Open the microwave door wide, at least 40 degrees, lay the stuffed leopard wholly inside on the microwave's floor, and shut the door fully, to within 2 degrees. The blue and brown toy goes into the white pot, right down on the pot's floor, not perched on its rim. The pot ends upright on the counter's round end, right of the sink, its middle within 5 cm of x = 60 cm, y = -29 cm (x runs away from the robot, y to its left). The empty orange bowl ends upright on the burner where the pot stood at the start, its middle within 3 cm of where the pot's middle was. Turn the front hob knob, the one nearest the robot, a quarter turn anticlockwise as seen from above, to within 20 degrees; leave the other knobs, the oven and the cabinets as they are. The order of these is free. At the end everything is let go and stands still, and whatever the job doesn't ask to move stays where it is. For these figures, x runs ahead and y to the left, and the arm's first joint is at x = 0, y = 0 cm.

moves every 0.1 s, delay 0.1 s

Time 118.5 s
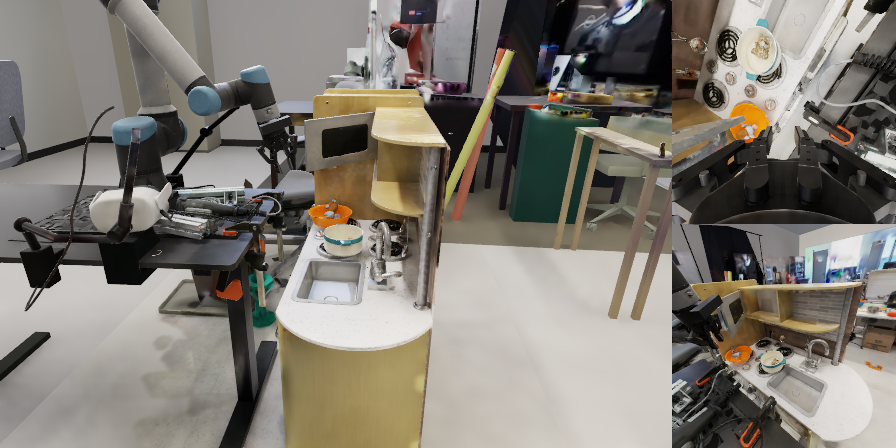C523 R459590576524596513410527465030

R562573449499521514500
R570575452494521516500
R569571457492519515500
R566566461491518515500
R553554470492514512500
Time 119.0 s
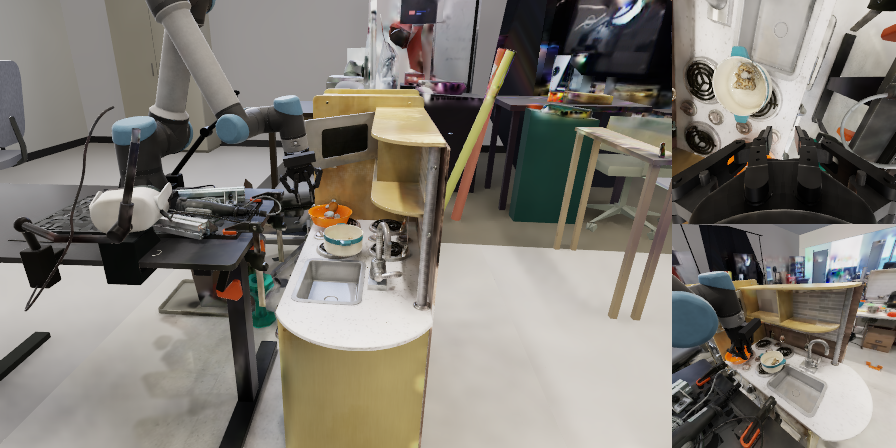C523 R476609563512599508402514483030

R541542477494511509500
R527528485496507506500
R516517491498504504500
R509509495499502502500
R504505498
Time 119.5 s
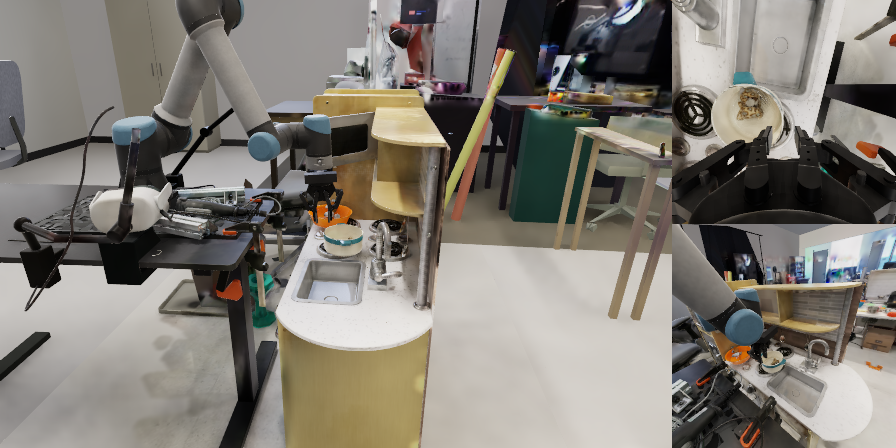C523 R488620556504600501400504493030

R502503499
hold
hold
hold
hold
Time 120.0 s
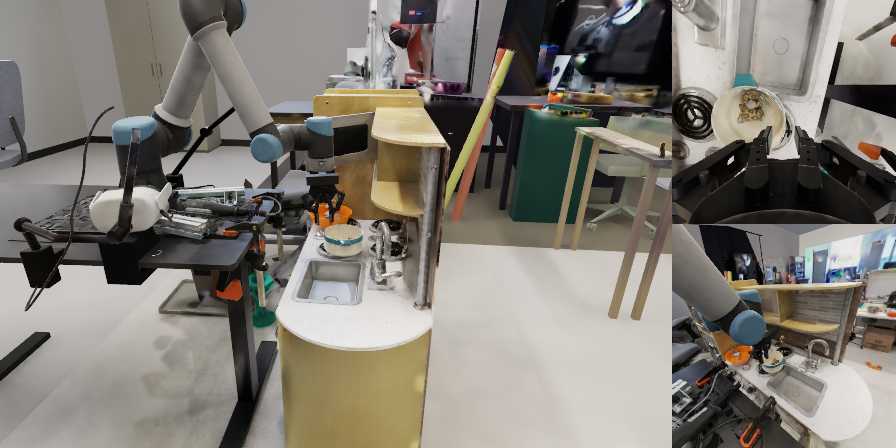C523 R489621556503600500400503494030

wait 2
R500505500
R500510500
R501521500
R501531500
R502535501
R502536501
R502530500
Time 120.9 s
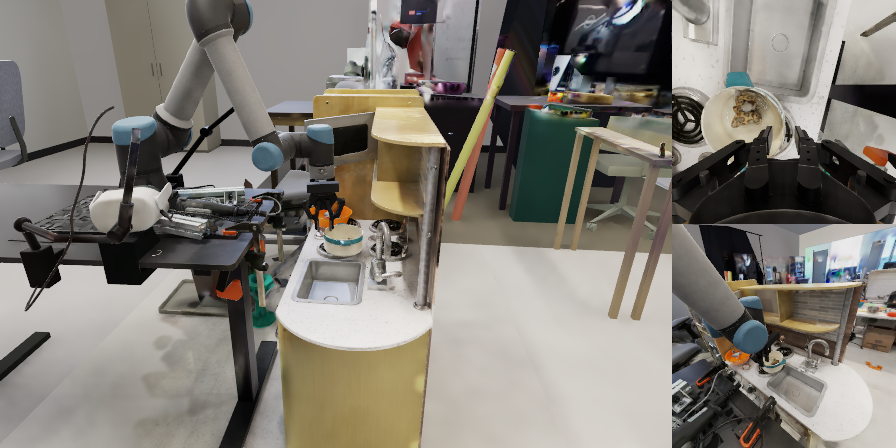C523 R489628556503600501400503494030

R501523500
R501515500
R501508500
R501504500500500500470
R501501500500500500470
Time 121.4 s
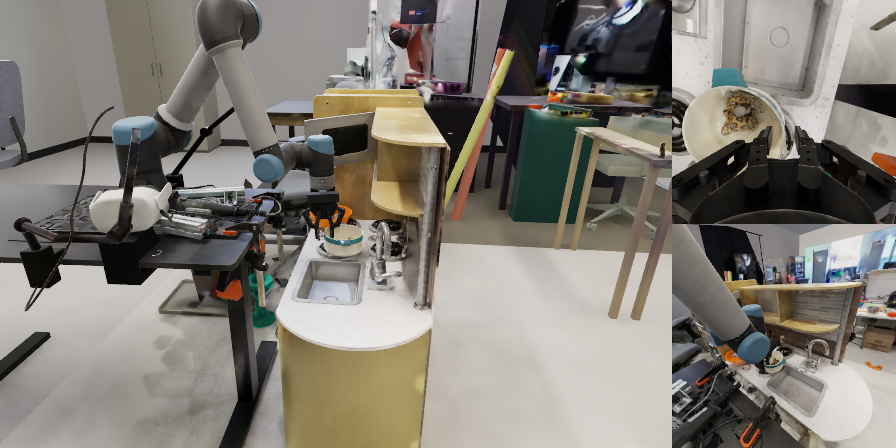C523 R489635556503600501400503494030

R501500500500500500470
hold
R500494500500500500481
R500489500500500500495
R500478500500500500495
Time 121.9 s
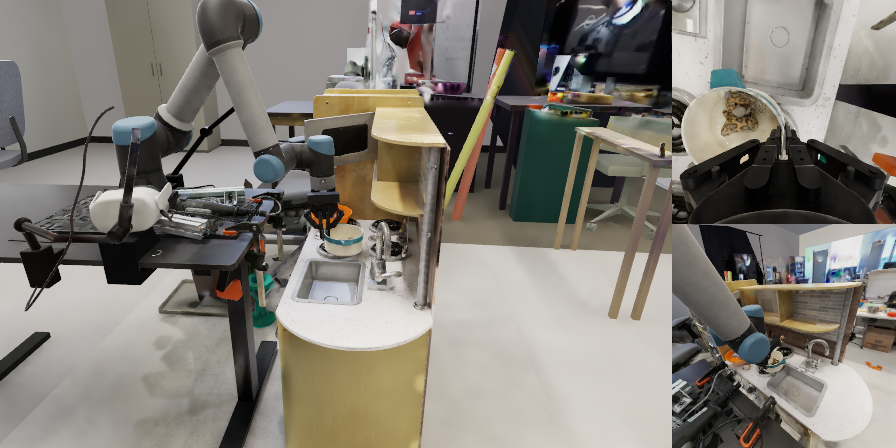C523 R489635556503600501400503494005

R500468500500500500495
R500466500
R500467500
R499476500
R499484500
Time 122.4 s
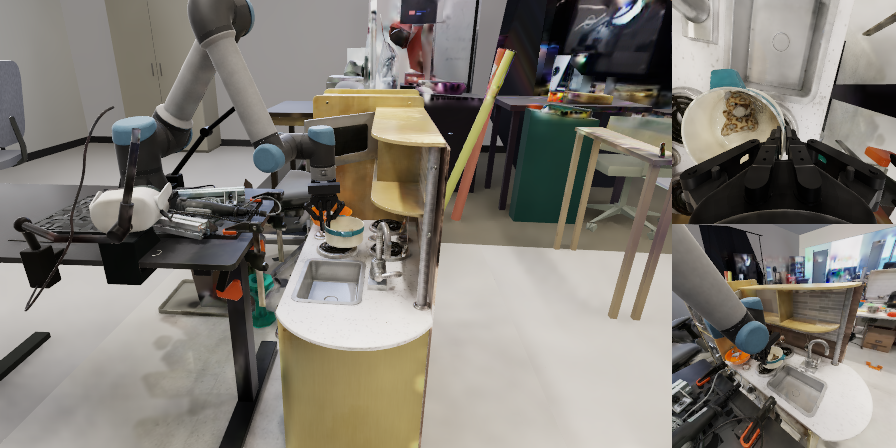C523 R489627556503600501400503494005

R499490500
R499494500
R499496500
R499498500
hold
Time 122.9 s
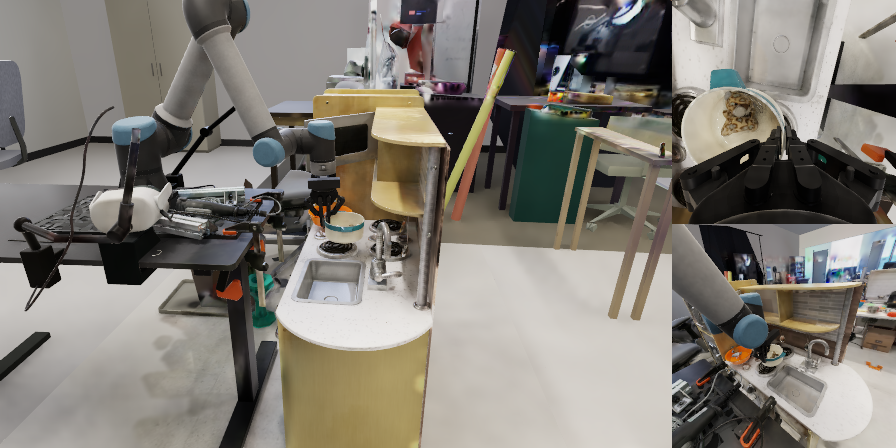C523 R489624556503600501400503494005

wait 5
R500501493
R499502486500501499495
R496504466500503500495
R494507449500504500495
R491510427500506500495
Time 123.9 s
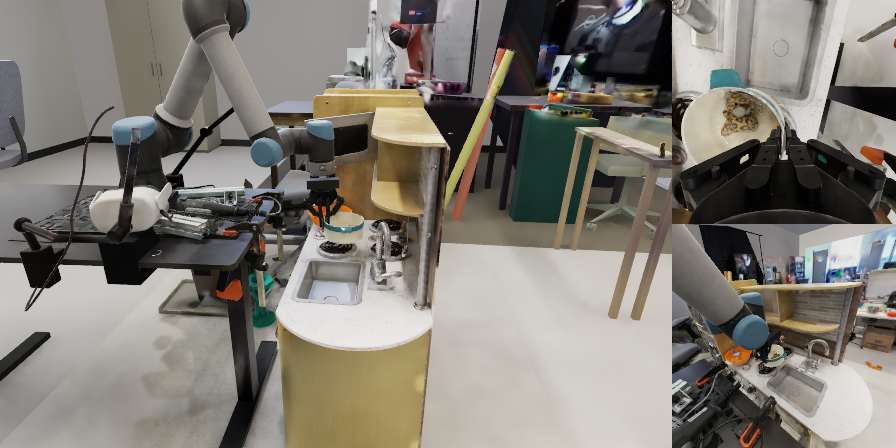C523 R489624553503600500400503494005

R489512410500507500495
R488513398500508500496
R486514391500508500496
R486515387500508500496
R486515385500508500496
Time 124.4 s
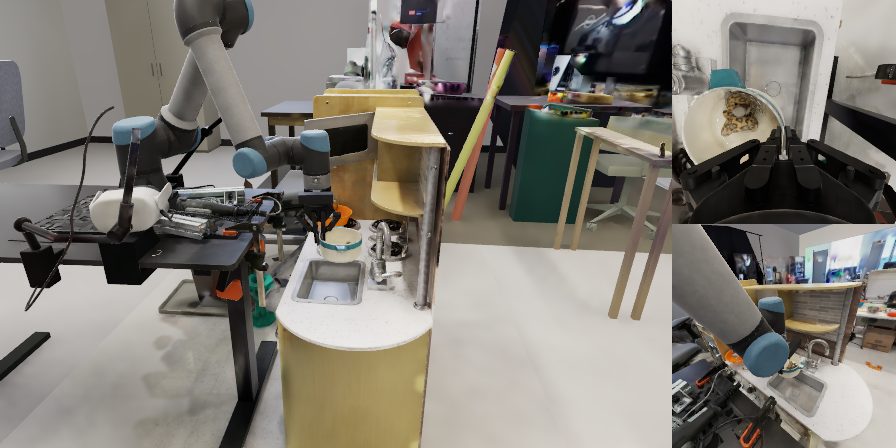C523 R486627526503600500400503501005

R487515384500508500496
R487514383500509500496
R488514385500509500496
R489515388500510500496
R491516402500509500496
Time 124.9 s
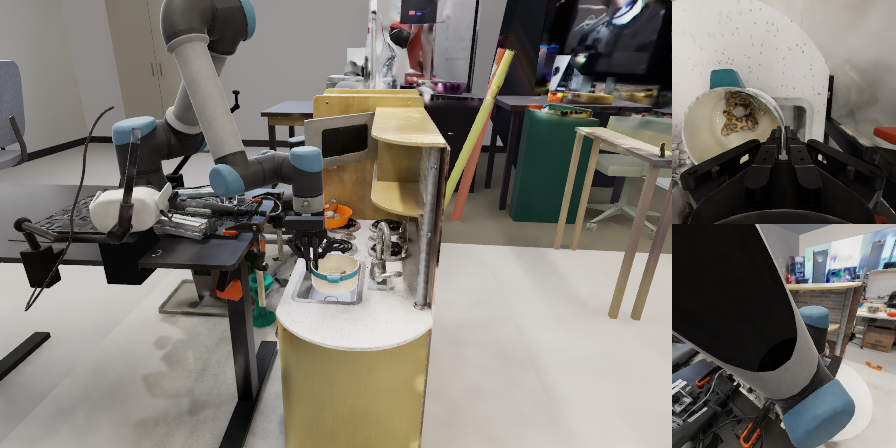C523 R483631492503600499401503510005

R494518415501509500496
R497519438501507500496
R499519458501505500496
R500516475501504500496
R501514486
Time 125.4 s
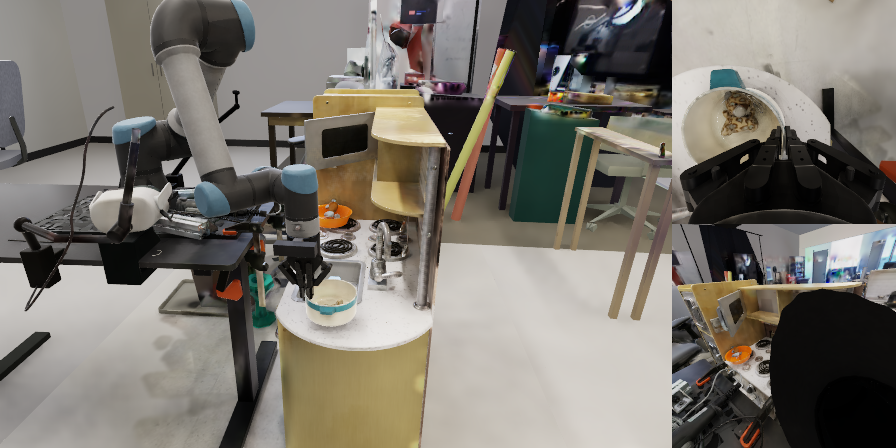C523 R481636469503600499402503518005

R501510493500501500523
R501506496500501500523
R501504497500500500523
R501502497500500500523
R501501498500500500514
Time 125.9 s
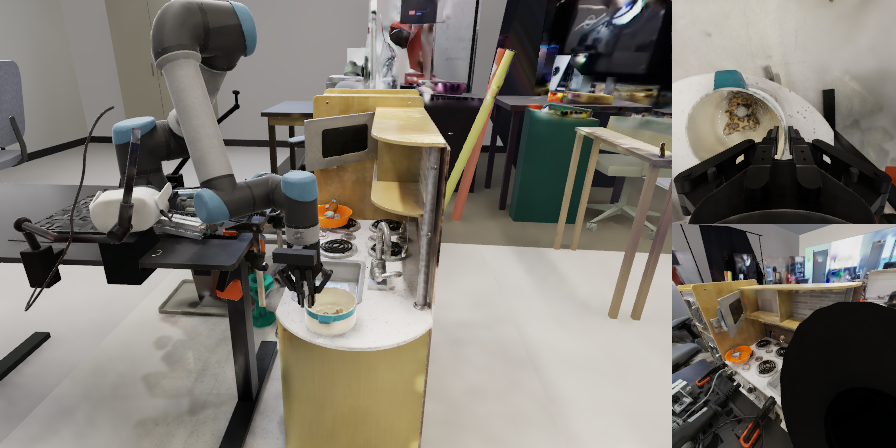C523 R482638467503600500402503519020

R501501498
hold
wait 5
R499494501
R499488500
R498478500498499501500
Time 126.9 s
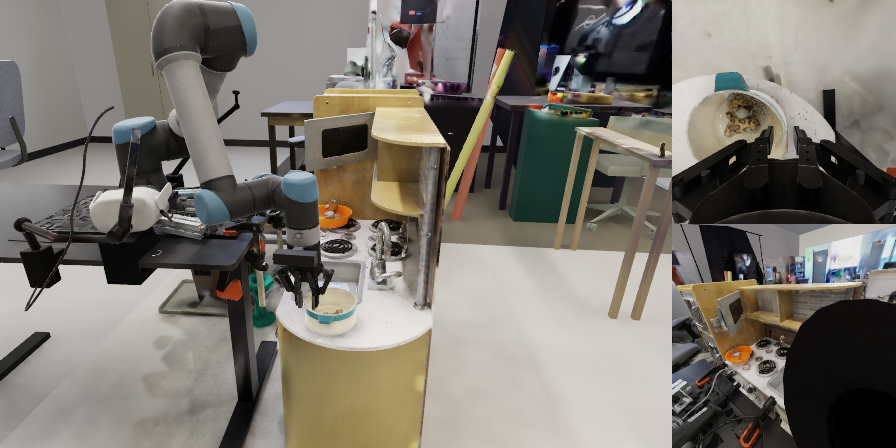C523 R482639466503600500402503519027

R498468500497499502500
R507465499489496504515
R517464497483493505515
R531472495476490506515
R542481493471487505515
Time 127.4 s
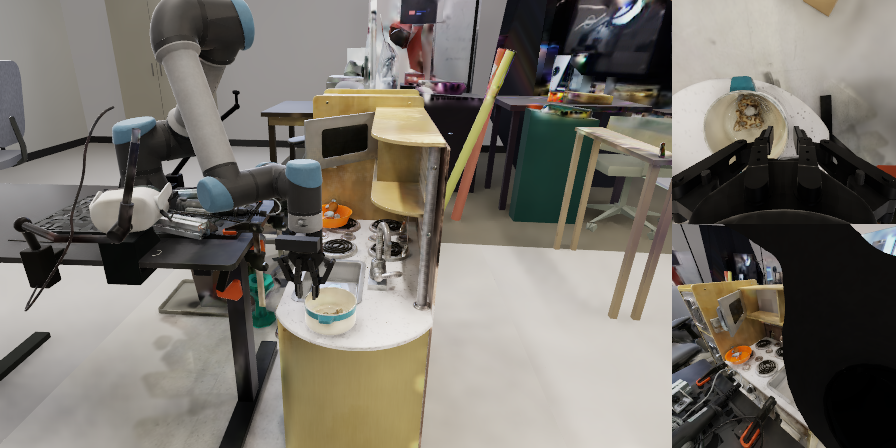C523 R483631466500600493401501517033

R544487492473488504500
R541493494476490502500
R530496496483493501500
R520498498490496500500
R512498500494498500500
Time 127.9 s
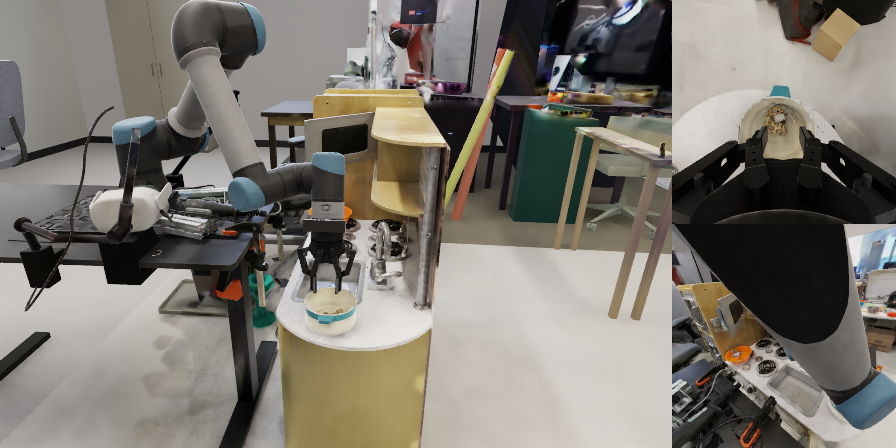C523 R494627463498595468400500506042

R507499501497499500500
R504499501
R503499501
R502499501
hold
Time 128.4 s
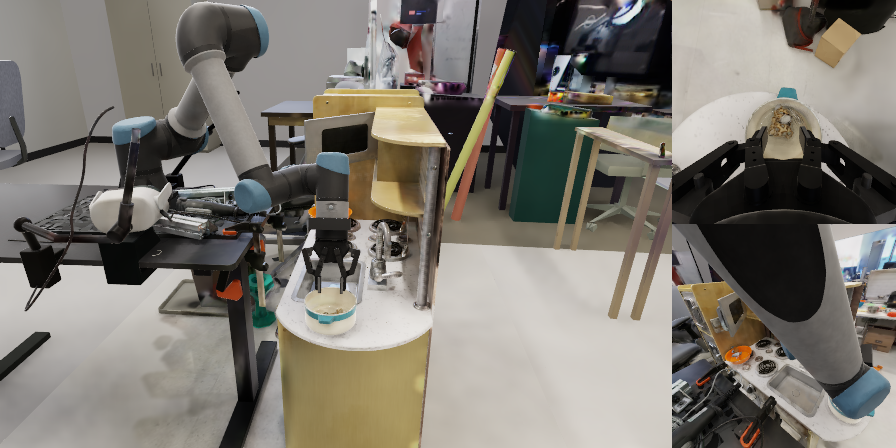C523 R496627463499593464400500504042

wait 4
R499504498
R499509497500501499500
R499519494500504497500
R499529490500506495500
R500537487500507494500
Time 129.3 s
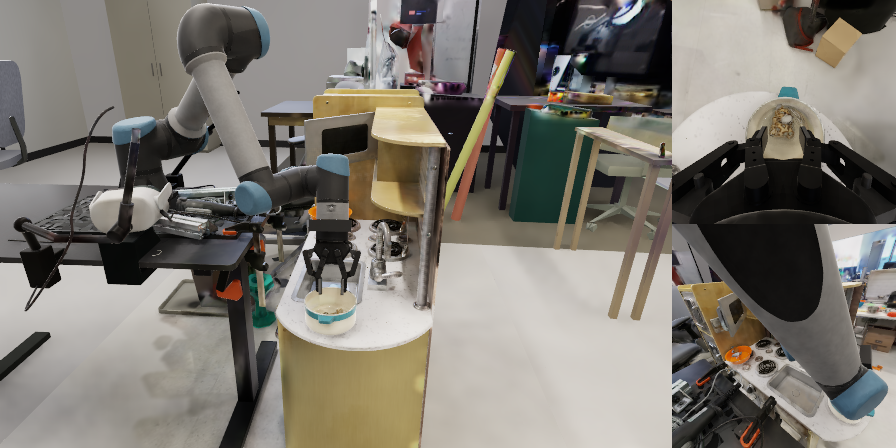C523 R496629463499593464400501505042

R500543485501508494500
R500540485501506495500
R499536486501505496500
R499528489500503498500
R499520491
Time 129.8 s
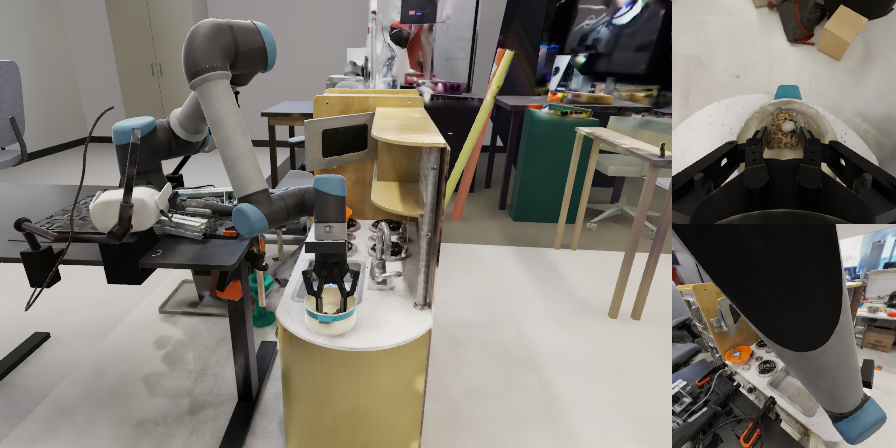C523 R496641459502593464401507512042

R499513494
R499508496
R499504497500501500460
R499502498500501500460
R499501498500500500460
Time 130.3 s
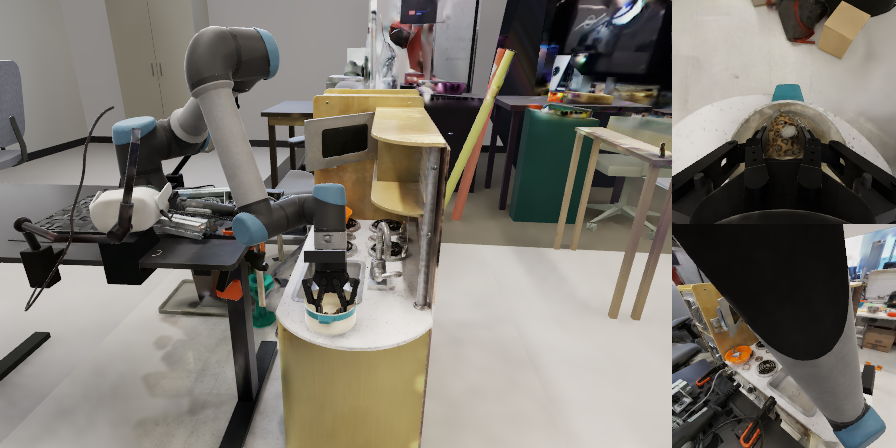C523 R496644458502593464401507513042

hold
R499495501500500500469
R499490504500500500477
R499477509500500500477
R499465514500500500477
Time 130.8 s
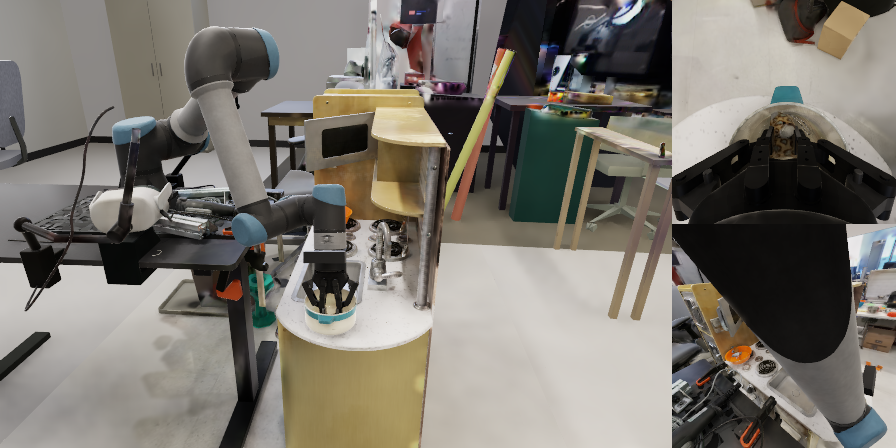C523 R496644458502593464401507513023

R499455518
R500449521
R500454520
R500461517
R500473513
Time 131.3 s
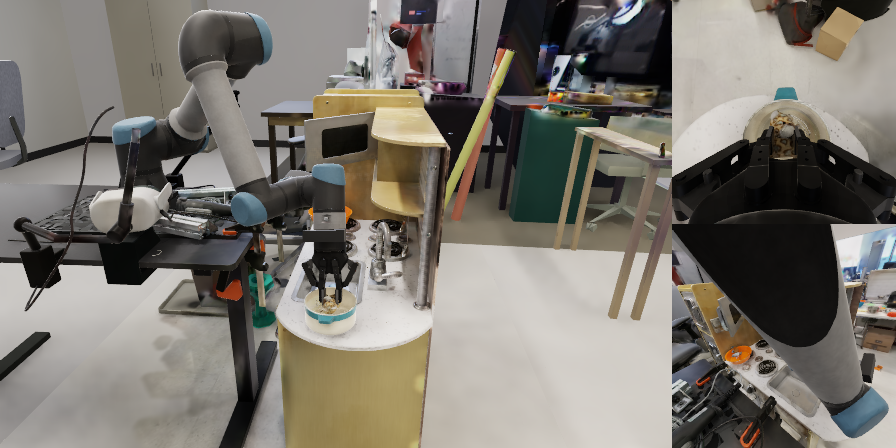C523 R496631462502593464401507514023

R499483509
R500490507
R500494505
R500496505
R500497504
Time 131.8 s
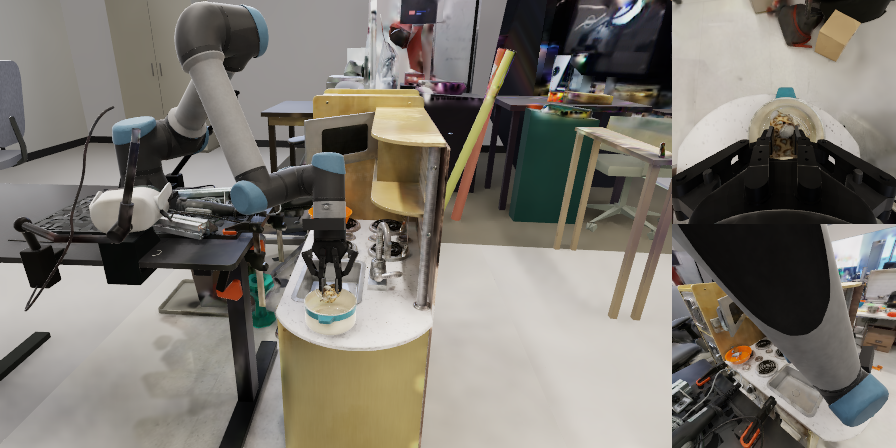C523 R496627463502593464401507514023

R500497504
R500498503
hold
hold
hold
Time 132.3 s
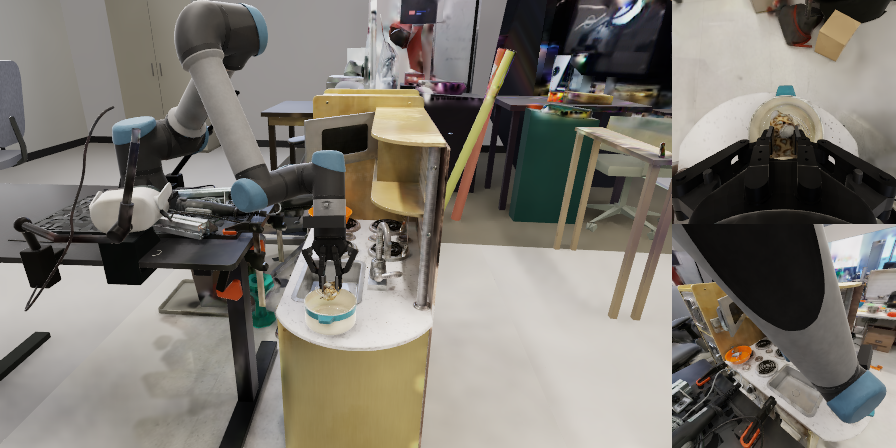C523 R496626465502593464401507513023

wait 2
R500497505498497499490
R500493510497493498490
R500481526491484494490
R501471540487476491490
R503457559481466486490
R504447574477459483490
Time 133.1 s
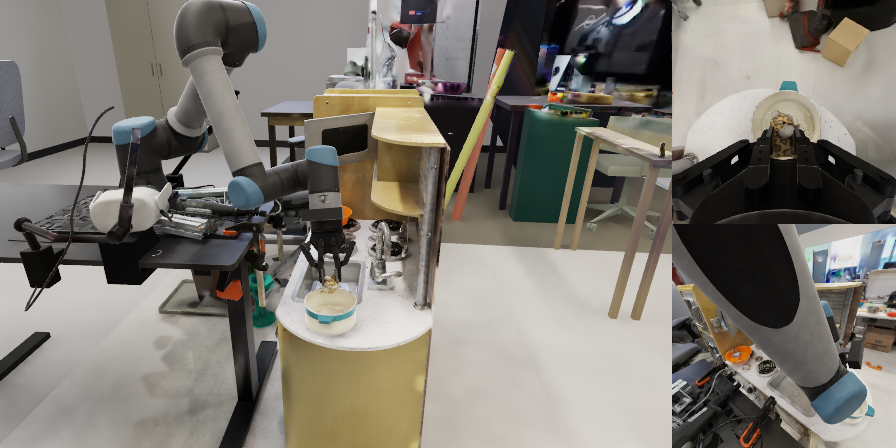C523 R496623470510591460401511502023

R506439585477456479490
R507435592478456476490
R510433597481458474490
R512432599485461472490
R514432600488462471490
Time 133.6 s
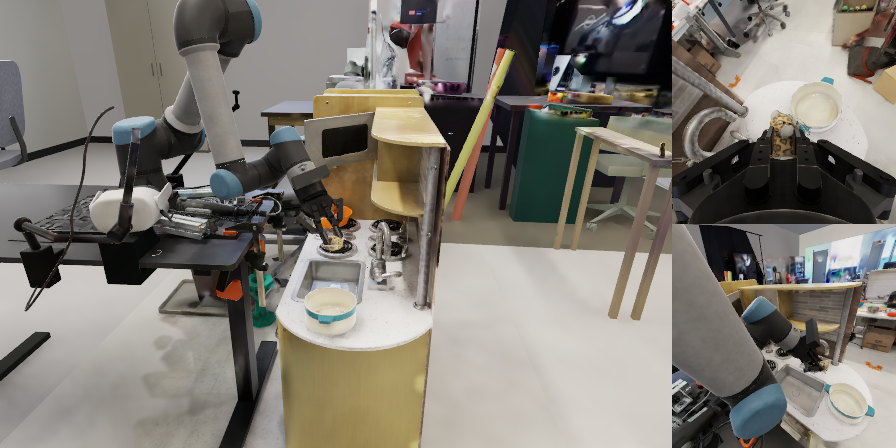C523 R498606494548575454414528457023

R515432601490463470490
R517433601489464471490
R519435601488464472490
R525439601484464476490
R530444601481464478490
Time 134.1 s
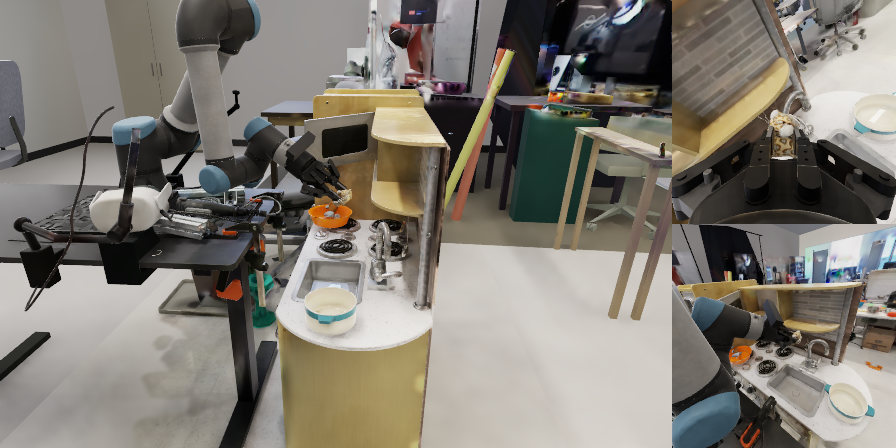C523 R503586524582550472448542426022

R537449601475465482490
R543453600471465483490
R548456600468466485490
R551458599466466485490
R551470590469467487490
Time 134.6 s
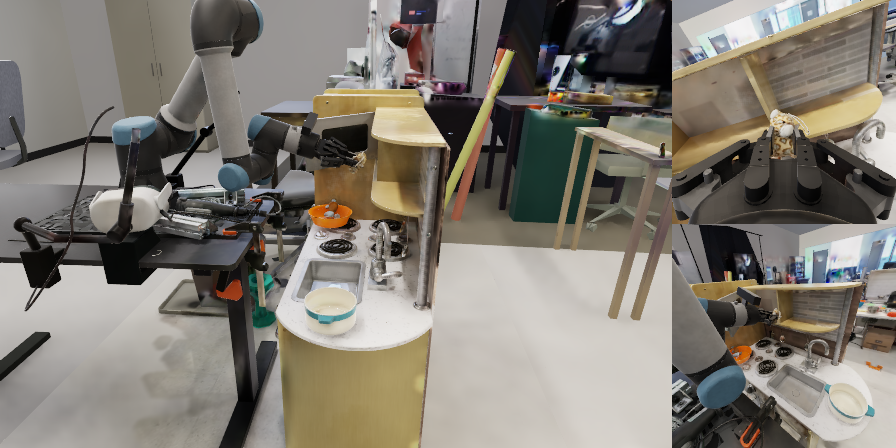C523 R514571554596529495487527405022

R549481581472469489490
R546503562479473494490
R543521545486477498490
R544533529492483501490
R545540518497487503490
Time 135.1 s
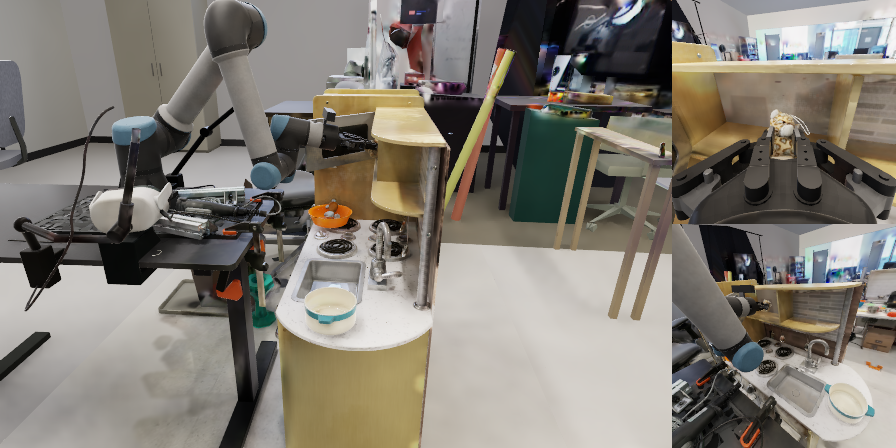C523 R528567576596521518518501402022

R546536513499492503490
R547530511500495503490
R541523510500497502490
R535518509
R524514506
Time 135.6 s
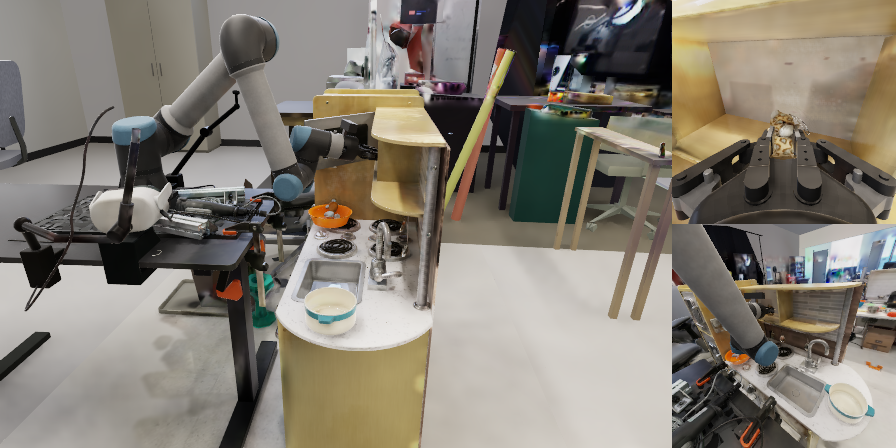C523 R541576580594524526527500404022

R516512504
R509509502500500500521
R505506501500500500521
R502504501500500500521
R501503500500500500521
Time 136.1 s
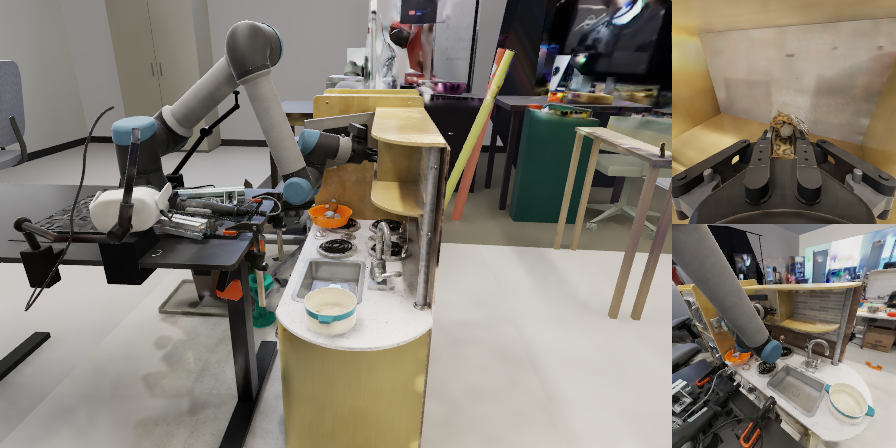C523 R545579582593524526527500404023

R496502499500500500518
R491501498
R478499494
R466498490500500501500
R449494485499500502500
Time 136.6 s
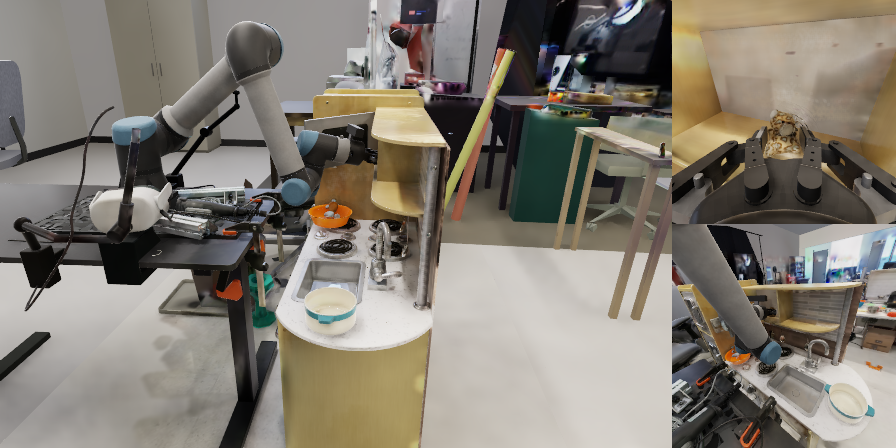C523 R543579581593525526527500404043

R435492481499500503500
R430491480498500504500
R428491480498500505500
R440492484499500505500
R451493487499500504500
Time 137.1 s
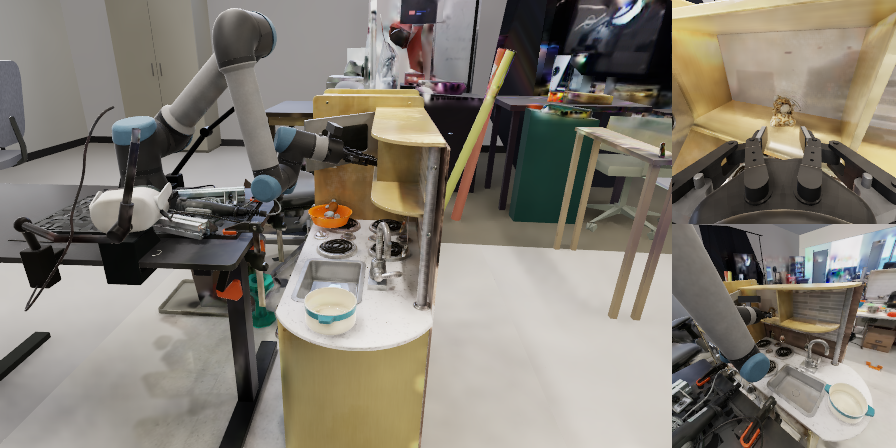C523 R526578576592528526527500404043

R467494491
R480495494
R489496496
R494497498
R497497499
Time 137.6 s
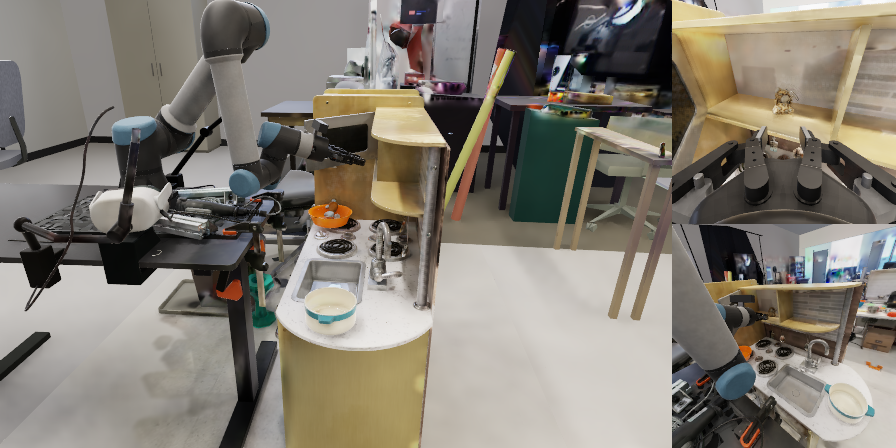C523 R516577574591531526527500404043

R498497499
R499497499
R499498499
hold
hold
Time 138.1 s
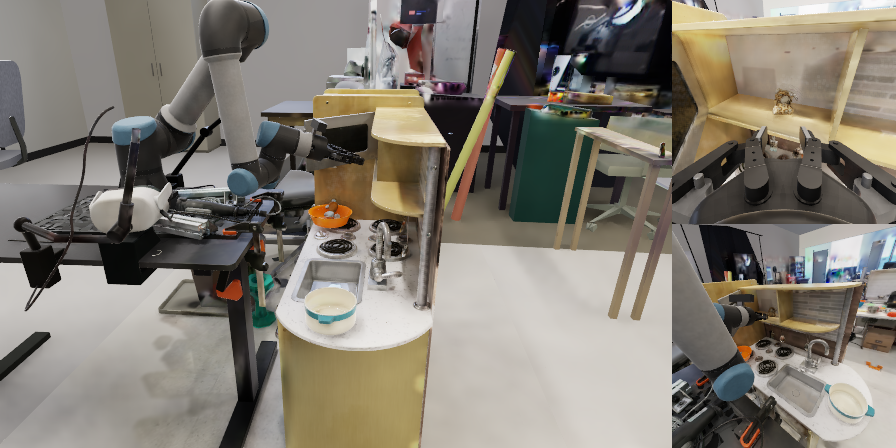C523 R516576573591531526527500404043

hold
hold
R495500497500500502460
R489500495501501504460
R473499487502502508460
R458498480503504513490
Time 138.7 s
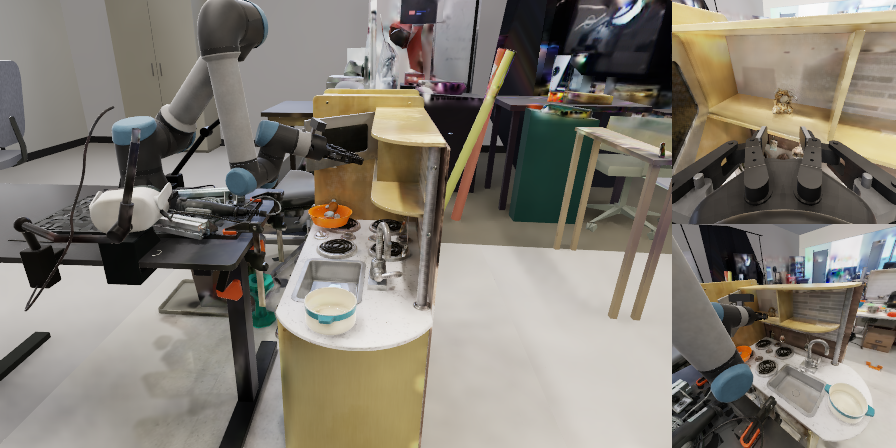C523 R514576573591532526527500404037

R439496473505507518469
R423495469506509522483
R413493477506515524500
R407492487505520525500
R406491508503528524500
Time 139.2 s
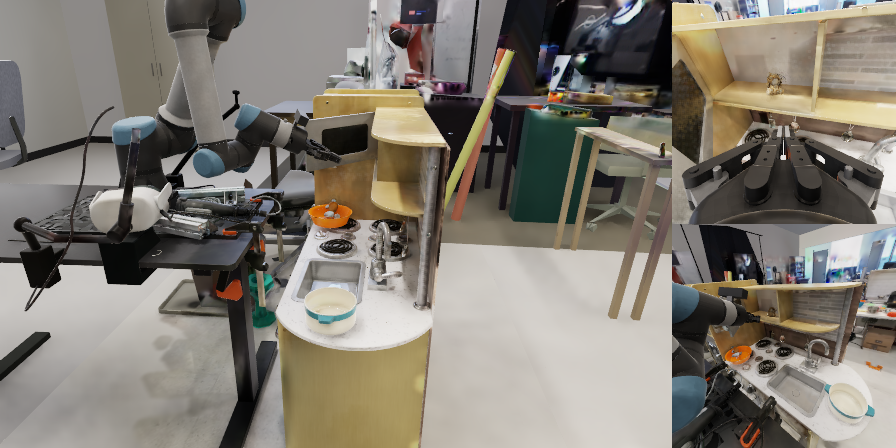C523 R497574565586547520518509402001

R406491524502534524500
R412490544500538522500
R419488557498539521499
R434486570498535520499
R448484579497531518499
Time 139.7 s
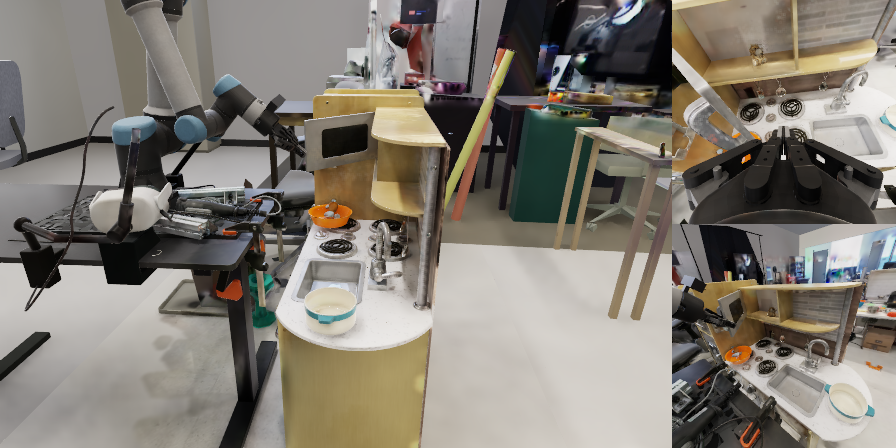C523 R471572573573568494482511402001

R472482579497525516499
R492481576497520515499
R514483556498514513499
R530485536498510511499
R540490507499504508499
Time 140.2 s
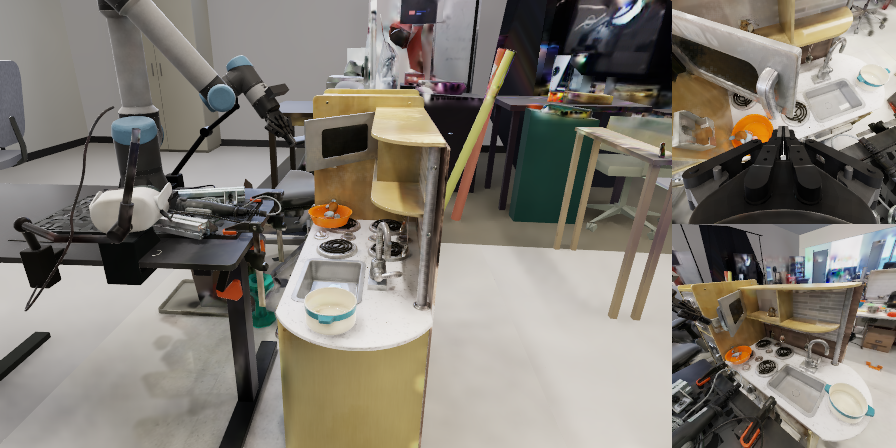C523 R463567594556579476456504410001

R547493483499500506499
R549496464499495504499
R550498451499491502499
R552499445500487501499
R553500443500485500499
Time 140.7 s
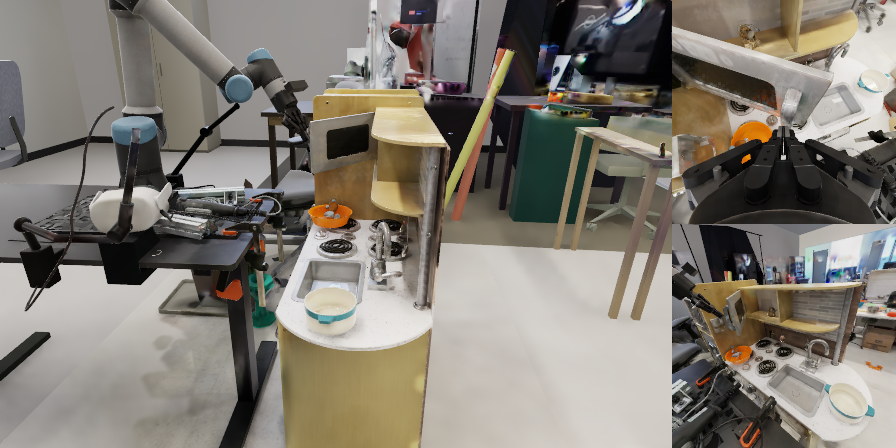C523 R476565590551582475457500410001

R557500444500484500499
R559500446500484500499
R562500450500484500499
R563500454500484500499
R560500461500486499499
